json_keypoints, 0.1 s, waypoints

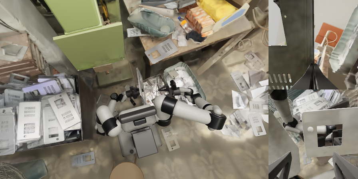R 139 -204 209, 16 97 -16, 91 -21 -37, 61. L 233 -111 58, -7 -96 27, -34 -24 -91, 2. Camera -88 42 1302, 27 -7 -96, -26 -97 0
{"right": {"points": [119.1, -320.9, 228.8, 102.0, -195.5, 224.2, 175.4, -212.7, 194.6]}, "left": {"points": [241.1, 4.0, 25.3, 229.6, -113.7, 48.2, 237.0, -108.5, 68.1]}}

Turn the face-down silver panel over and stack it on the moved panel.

{"right": {"points": [119.1, -316.8, 224.1, 99.2, -191.6, 220.4, 173.8, -207.4, 190.5]}, "left": {"points": [236.0, -8.8, 31.7, 226.7, -125.9, 58.4, 233.8, -120.6, 76.4]}}
